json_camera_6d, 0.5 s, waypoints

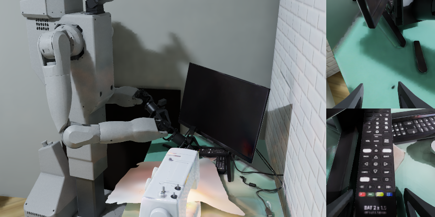R 173 218 1888, 83 56 -2, -32 43 -85, 64. L 19 85 2077, 64 69 -34, -67 29 -68, 43. Camera 871, 0 -94 -34
{"right": {"position": [0.173, 0.218, 1.888], "rotation": [0.468, -0.704, -0.533, -0.315, 0.431, -0.846], "gripper": 0.064}, "left": {"position": [0.019, 0.085, 2.077], "rotation": [0.376, -0.663, -0.647, -0.670, 0.288, -0.684], "gripper": 0.043}}

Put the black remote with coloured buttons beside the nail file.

{"right": {"position": [0.172, 0.216, 1.890], "rotation": [0.469, -0.704, -0.534, -0.304, 0.438, -0.846], "gripper": 0.032}, "left": {"position": [0.019, 0.085, 2.077], "rotation": [0.377, -0.663, -0.647, -0.670, 0.287, -0.684], "gripper": 0.044}}
